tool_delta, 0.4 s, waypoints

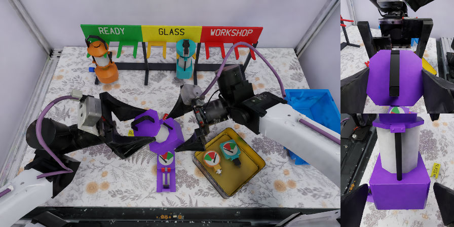R 12 508 236, -94 25 -22, -22 5 97, 95. L -54 438 222, 96 -17 24, 24 -4 -97, 72. Camera 708, 0 87 50, 100 -1 0

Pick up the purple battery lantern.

R500500500500500500448 L500499499500500500459
